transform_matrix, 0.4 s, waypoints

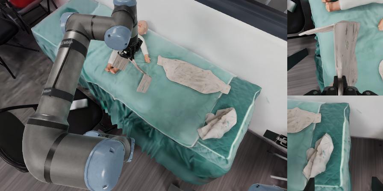R 375 -349 402, 45 1 -89, 3 -100 0, 88. L 437 337 351, 0 -1 -100, 95 -31 0, 9. Camera 45 32 1004, 34 21 -92, 52 -86 0
right matrix: 0.891 0.028 0.453 0.375 0.027 -1.000 0.009 -0.349 0.453 0.004 -0.892 0.402; gripper: 0.088
left matrix: 0.309 0.951 0.000 0.437 0.951 -0.309 -0.006 0.337 -0.006 0.002 -1.000 0.351; gripper: 0.009

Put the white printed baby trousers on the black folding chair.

left matrix: 0.247 0.969 0.002 0.380 0.969 -0.247 -0.006 0.510 -0.005 0.003 -1.000 0.325; gripper: 0.001
